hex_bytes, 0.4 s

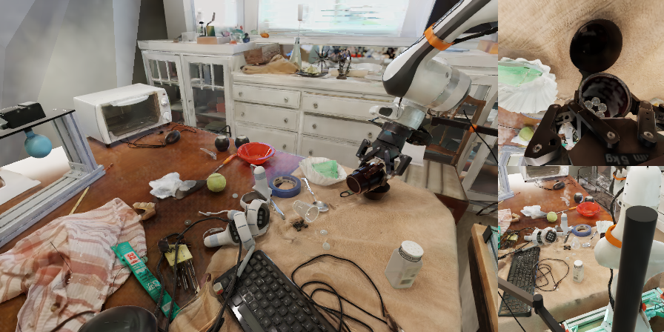R 356 418 617, -36 91 -22, 48 -2 -88, 75. Camera 506, -1 52 86, 100 1 0

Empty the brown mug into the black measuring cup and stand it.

8007F97FB8008008009A4
